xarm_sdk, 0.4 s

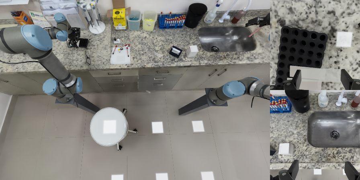R 363 -715 399, 47 2 -88, 2 -100 -1, 87. L 495 614 45, 3 1 -100, -99 -10 -3, 75. Camera -309 27 1039, 32 2 -95, 2 -100 -1
right.set_servo_cartesian([363.5, -714.7, 399.3, -179.0, -28.1, 0.8])
right.set_gripper_position(848)
left.set_servo_cartesian([495.2, 614.5, 44.6, -178.2, 0.1, -84.3])
left.set_gripper_position(724)

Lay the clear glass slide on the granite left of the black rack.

left.set_servo_cartesian([432.0, 694.8, 39.1, -178.9, 1.1, -83.8])
left.set_gripper_position(711)
